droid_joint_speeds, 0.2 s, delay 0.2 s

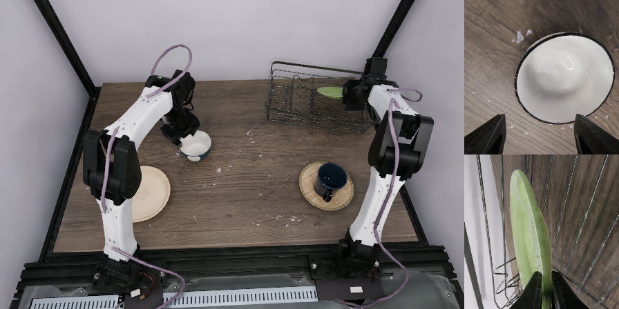R joints -14 125 102 -29 -10 80, 557 -417 113, 64 1 -77, -77 2 -63, 6. L joints -20 115 104 -72 3 -66, 383 152 125, 9 -8 -99, 70 -70 12, 50. Camera -152 34 860, 54 -3 -84, -5 -100 1

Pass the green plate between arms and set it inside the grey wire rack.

[0.00, 0.00, -0.01, 0.01, 0.00, 0.00, 1.00, -0.01, 0.00, -0.01, 0.02, 0.00, -0.01, 0.43]
